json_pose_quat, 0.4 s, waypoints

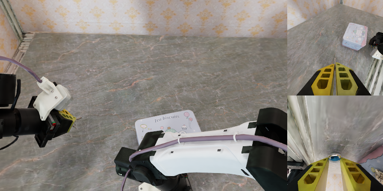R 123 -96 24, 10 -38 -92, 95 31 -2, 23. L 231 193 170, 50 -60 -62, -77 -64 0, 1. Camera -98 -19 697, 62 6 -78, 7 -100 -2
{"right": {"position": [0.123, -0.096, 0.024], "rotation": [0.156, 0.576, 0.793, -0.124], "gripper": 0.023}, "left": {"position": [0.231, 0.193, 0.170], "rotation": [0.185, 0.817, -0.381, 0.392], "gripper": 0.001}}

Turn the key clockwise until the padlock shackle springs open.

{"right": {"position": [0.125, -0.092, 0.014], "rotation": [0.154, 0.578, 0.792, -0.122], "gripper": 0.000}, "left": {"gripper": 0.000}}
